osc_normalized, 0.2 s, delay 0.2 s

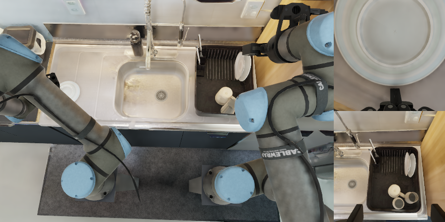R 380 -315 598, 46 1 -89, 0 -100 -1, 88. L 433 619 18, -4 7 -100, -86 -52 0, 0. Camera -13 -42 1204, 31 2 -95, 3 -100 -1

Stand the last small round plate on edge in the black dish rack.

[0.000, 0.000, 0.000, 0.000, 0.000, 0.000, -1.00, 0.001, 0.000, -0.008, 0.000, 0.000, 0.000, 0.99]
